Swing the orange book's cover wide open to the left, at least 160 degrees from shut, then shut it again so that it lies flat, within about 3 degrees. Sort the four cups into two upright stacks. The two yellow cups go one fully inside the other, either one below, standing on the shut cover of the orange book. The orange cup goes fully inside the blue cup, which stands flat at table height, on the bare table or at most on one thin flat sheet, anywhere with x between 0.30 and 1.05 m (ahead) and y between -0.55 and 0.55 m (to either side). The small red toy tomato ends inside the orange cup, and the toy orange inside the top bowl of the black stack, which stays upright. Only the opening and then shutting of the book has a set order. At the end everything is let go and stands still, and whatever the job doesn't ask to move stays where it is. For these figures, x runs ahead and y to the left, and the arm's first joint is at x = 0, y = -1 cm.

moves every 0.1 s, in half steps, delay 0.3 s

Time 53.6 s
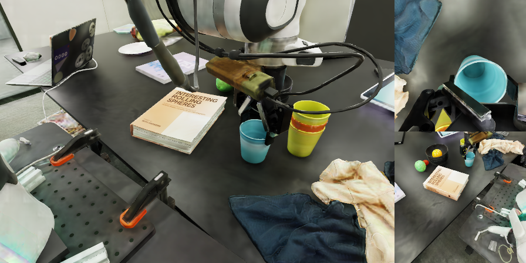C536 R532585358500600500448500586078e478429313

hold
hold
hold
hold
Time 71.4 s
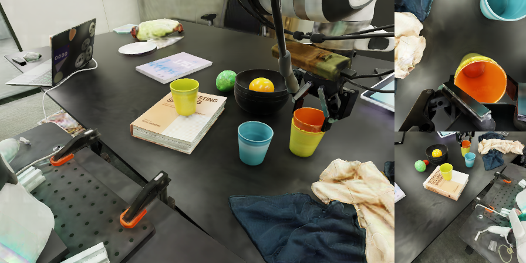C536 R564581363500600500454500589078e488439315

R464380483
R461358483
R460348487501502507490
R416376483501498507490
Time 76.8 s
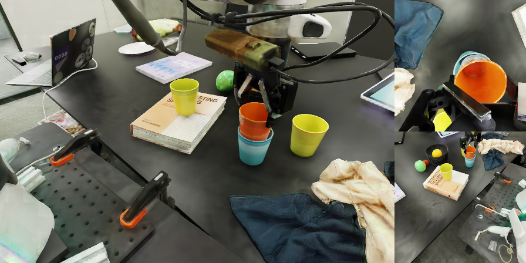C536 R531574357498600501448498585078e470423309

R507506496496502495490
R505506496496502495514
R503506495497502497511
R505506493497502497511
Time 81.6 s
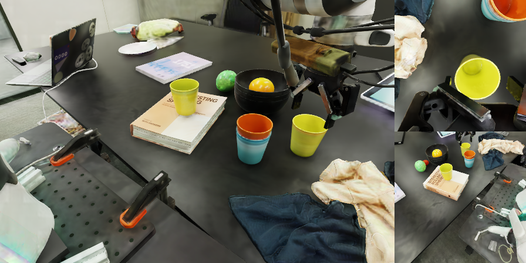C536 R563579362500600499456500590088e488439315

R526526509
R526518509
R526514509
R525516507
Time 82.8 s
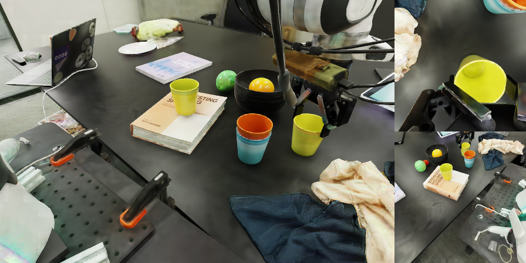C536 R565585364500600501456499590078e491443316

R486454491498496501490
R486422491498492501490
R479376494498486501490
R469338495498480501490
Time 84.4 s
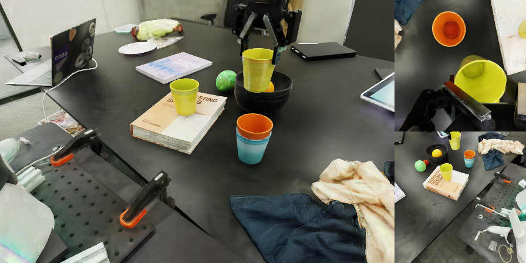C536 R532549382500600500428500570078e461420312

R345470529499490498490
R355480526497490500490
R384502513497488500490
R413520504499488498490
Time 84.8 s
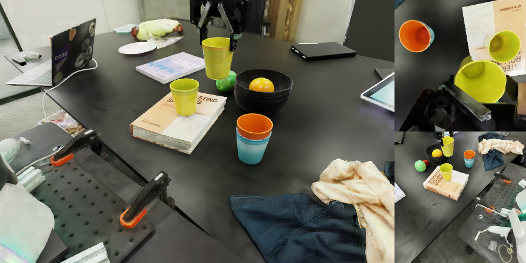C536 R510545392499600501421499561078e451416312

R447526494499492498490
R470526487
R485516486
R491508487
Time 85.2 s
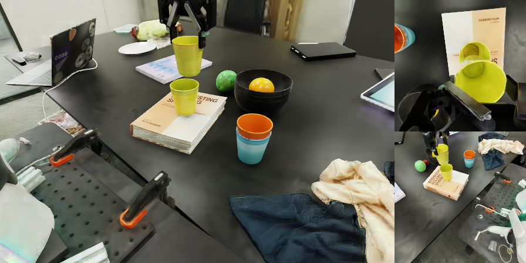C536 R494546398499600500415499553078e446415312

R492502488
R495498488
R495496488
R494496487
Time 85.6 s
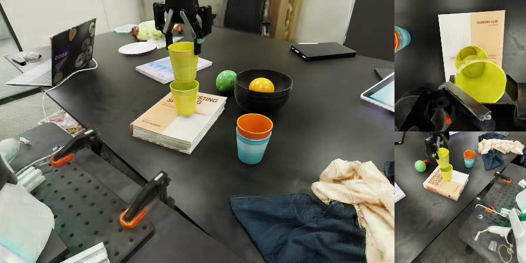C536 R492550397499600500414499552078e446416313

R495496488
R495494488
R498492491
R499492493
R500492494
R502496496
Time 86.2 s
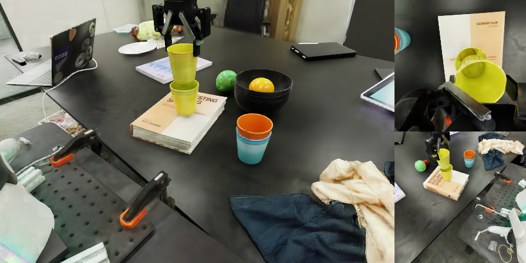C536 R491550397499600500415499552078e446415313

hold
hold
hold
hold
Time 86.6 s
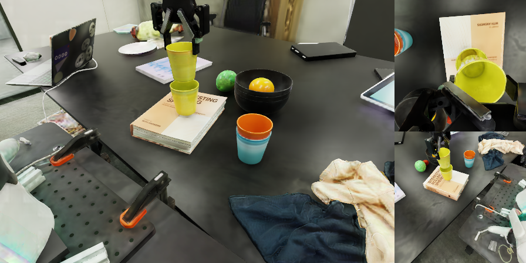C536 R491549396500600500415500553078e444415312

R498502504
R498502504
R498502504
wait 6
R503508503
R504512502
R507534505
R509554508
R509578508
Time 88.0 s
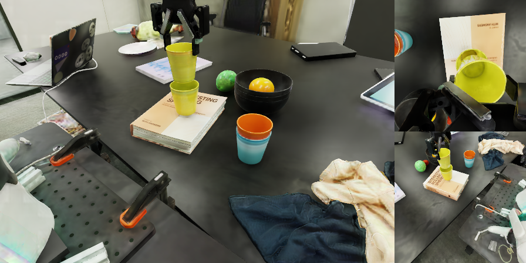C536 R491549395500600500415500553078e445415312

R508594506
R507592505
R504582502
R504560502
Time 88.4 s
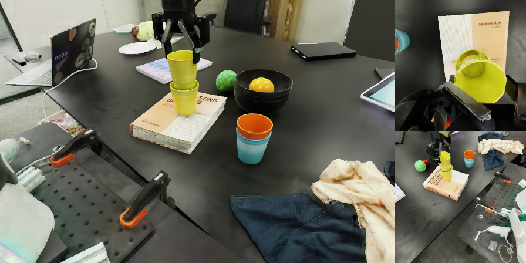C536 R491556396501600499415501552078e450417315

R501538502
R503518503
R504506505
R504504505500500497514
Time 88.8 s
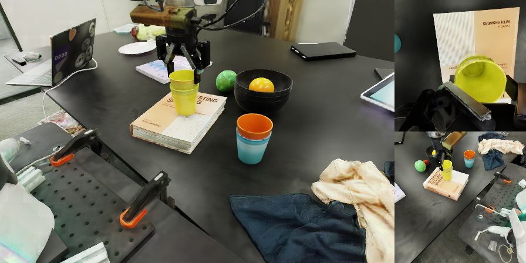C536 R491568395499600500415499553078e458421319

R504504505502500499511
R504504502502500499511
R503504500500500500505
R502476499
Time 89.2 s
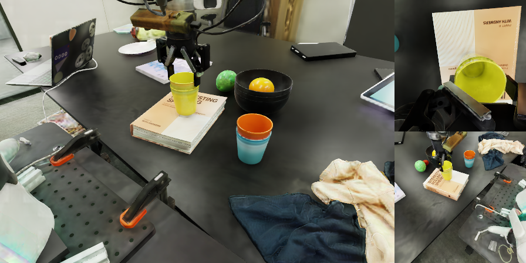C536 R491569396499600500415500553080e459422320

R500448500
R505426506
R505408509
R513414518493474501500
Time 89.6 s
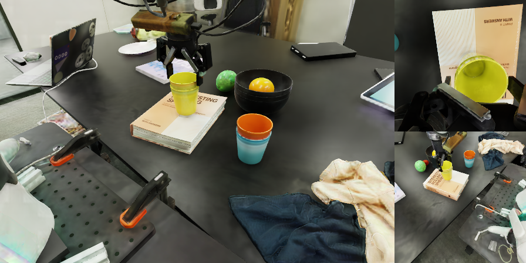C536 R492569396500600500415500553088e459422320

R521428527487450501500
R531452545481434503492
R544472560479426503492
R555494582479422503490
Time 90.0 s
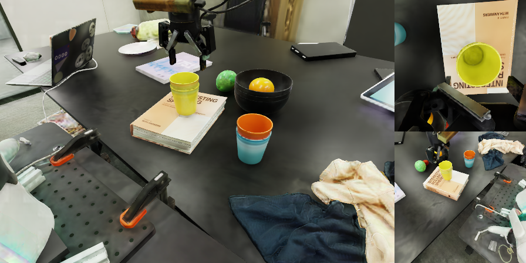C536 R494560400502600500413502549088e456420319

R564510601478422506500
R565522608477424507493
R568526608477424507500
R569528607477424507493
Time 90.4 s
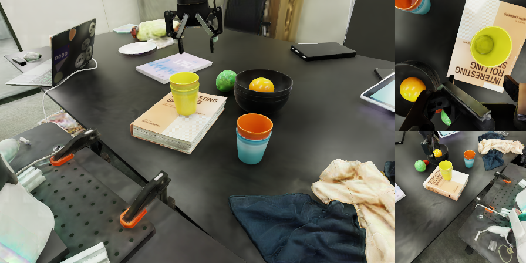C536 R501554408507599491402508516078e459423323

R570526604478424506500
R574526606478424506493
R576526609478422506500
R577532603477422504493
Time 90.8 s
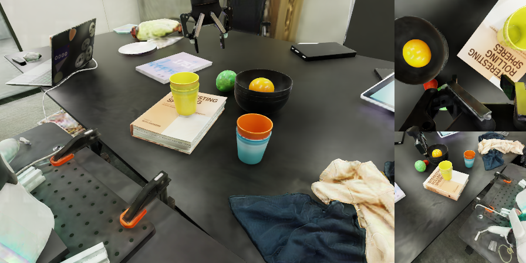C536 R511557423512598484403508478070e469435334

R574536597476422505500
R568544581476424505493
R563548569476424505500
R562562552483442505500
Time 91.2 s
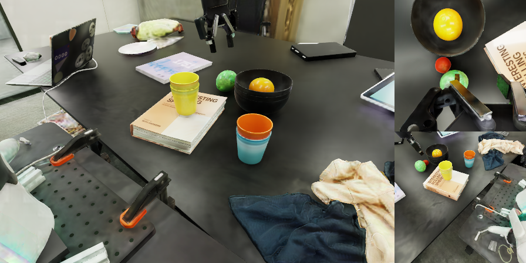C536 R521561437520596480419505442062e475449345

R561572540487460506500
R552578521492478507500
R545578506495488507500
R534560499497494505500
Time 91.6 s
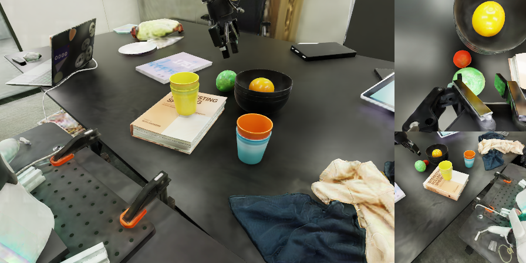C536 R530570446527594479442498418056e476464354

R525542502500494506500
R517518507501494504500
R509502508501494504500
R507492508501496504500
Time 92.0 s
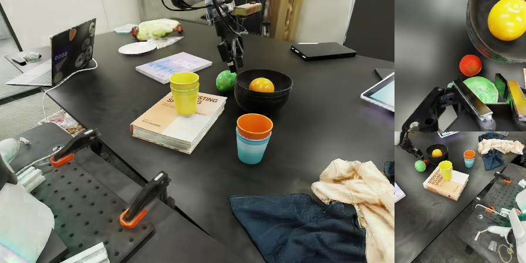C536 R535582446528593477447495416056e477475357

R505490506501496504500
R505492503501496504500
R506494500500496506500
R503496500
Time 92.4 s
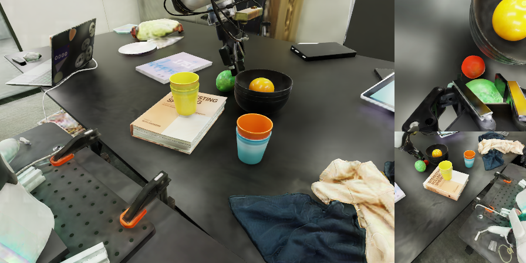C536 R536584447528593477447495415056e478478358

hold
hold
R496502495
R496500495
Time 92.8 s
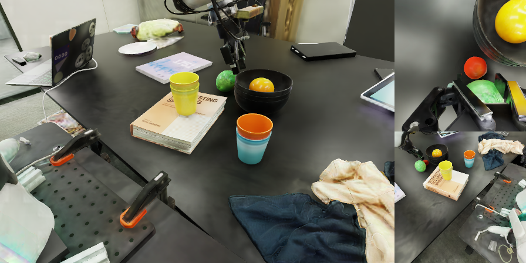C536 R537583448528593478449495414056e478478358

R496500495
R497498497
hold
hold
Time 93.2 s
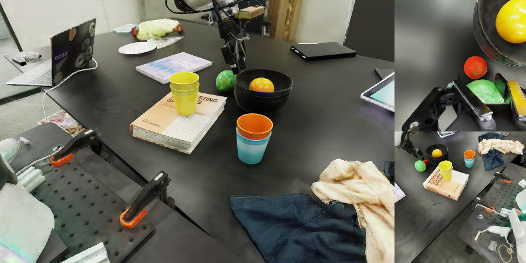C536 R537583448527594478449495414056e478478358

hold
R499504498
R500510497
R503516497
R505520496
R507522496
R509522498
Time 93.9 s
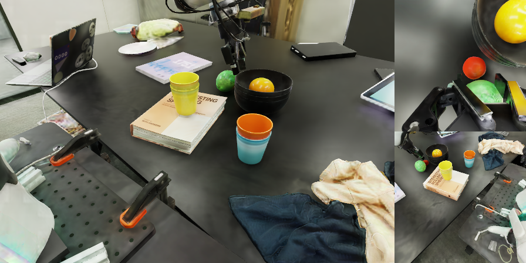C536 R537584447526594478448494415056e478478358

R511520498
R511518501
R513518502
R514520504
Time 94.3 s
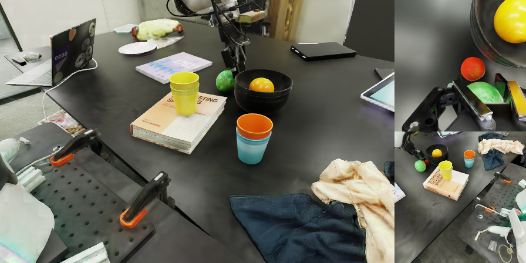C536 R537586446525594477448493415056e478480358

R514522504505498496500
R512518505505498496500
R515520505505498496500
R517520504503498495500
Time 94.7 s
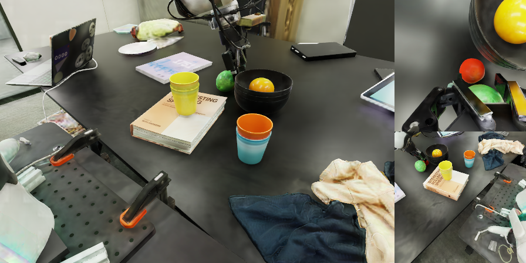C536 R538588445524594476448492415056e479481358

R517520504503498495500
R517518504503496495500
R517518504503496495500
R517518504503496495500
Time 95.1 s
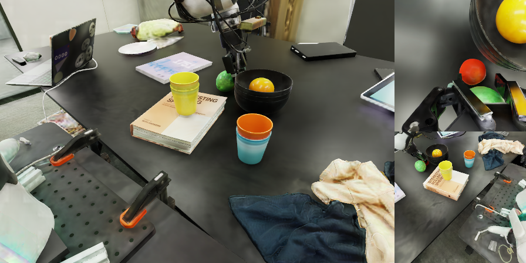C536 R538591444524594476448492415056e479482358

R518518505503496495500
R520520504503496495500
R518522503503498495500
R517518504503498495500
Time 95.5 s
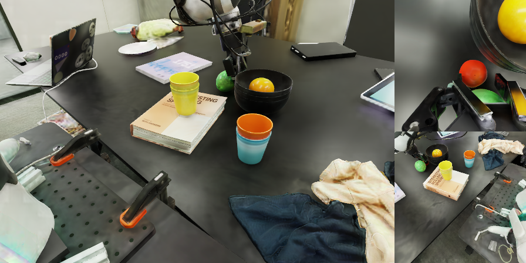C536 R538593444524594476448492415056e479483358

R515512505503496495500
R515508508505496493500
R515504508505496493500
R514504507503496495500
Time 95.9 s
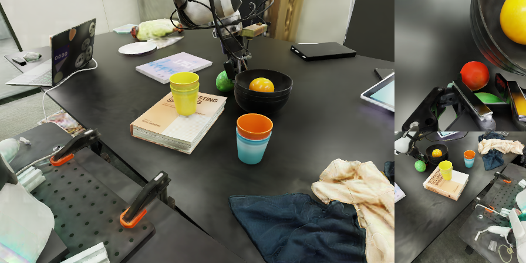C536 R539595443524594476448491415056e480485358

R514504504503498495500
R513504502502498493500
R507502502
R503502500
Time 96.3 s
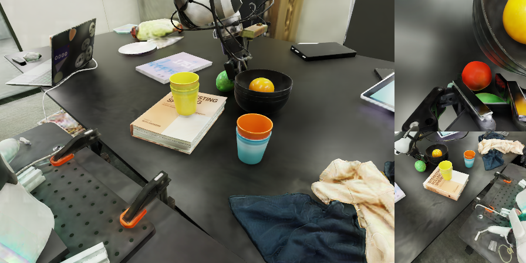C536 R540596444524594477448493415056e480485358

hold
hold
R496498498
R496498498
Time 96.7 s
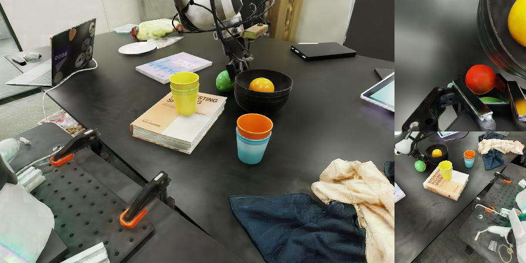C536 R541596444526594478449494414056e480486358

R496498498
hold
R499496498
R502496499
R502496499
